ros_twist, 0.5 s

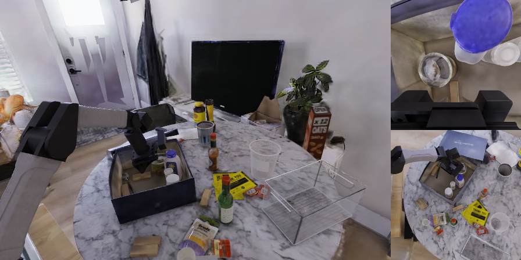R 468 175 61, 27 -3 -96, -64 -75 -15, 36. Camera 131 -427 554, 67 58 -45, 63 -78 -6

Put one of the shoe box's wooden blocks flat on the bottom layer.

twist: {linear: {x: 0.007, y: 0.005, z: 0.002}, angular: {x: -0.02, y: 0.05, z: 0.05}}
gripper: {position: 0.035}
